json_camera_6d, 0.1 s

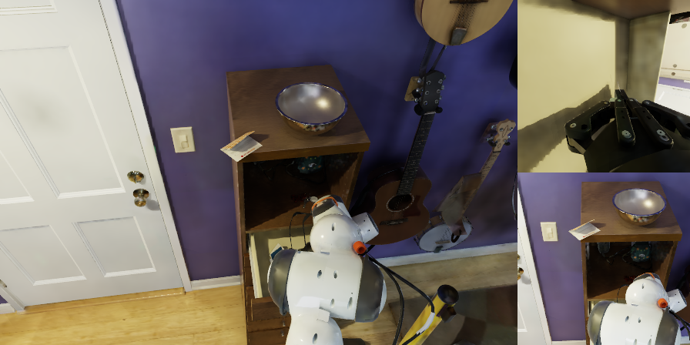R 85 322 1276, -75 50 43, -66 -50 -57, 3. Camera 1278, 0 -70 -71
{"arm": {"position": [0.085, 0.322, 1.276], "rotation": [0.069, 0.707, -0.704, -0.658, -0.498, -0.565], "gripper": 0.003}}

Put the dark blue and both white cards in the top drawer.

{"arm": {"position": [0.079, 0.314, 1.286], "rotation": [0.060, 0.715, -0.696, -0.648, -0.502, -0.572], "gripper": 0.000}}
